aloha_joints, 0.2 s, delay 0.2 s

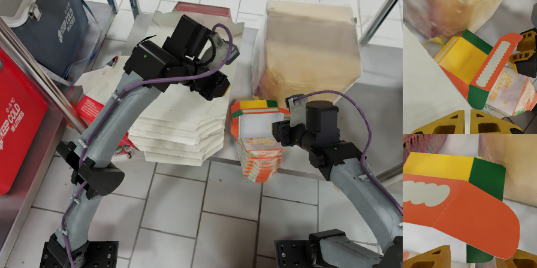R joints 10 71 44 -17 -7 1, 342 -250 150, 68 25 -69, 25 -96 -10, 28. L joints -41 134 156 -73 19 -2, 379 -73 287, 24 -64 -73, -76 -59 28, 0. Camera -34 -18 875, 43 0 -90, -1 -100 0
[-0.720, 2.335, 2.731, -1.279, 0.335, -0.036, 0.00, 0.169, 1.234, 0.767, -0.296, -0.127, 0.015, 0.30]

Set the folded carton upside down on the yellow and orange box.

[-0.720, 2.335, 2.731, -1.279, 0.335, -0.036, 0.00, 0.169, 1.234, 0.783, -0.299, -0.143, 0.019, 0.31]
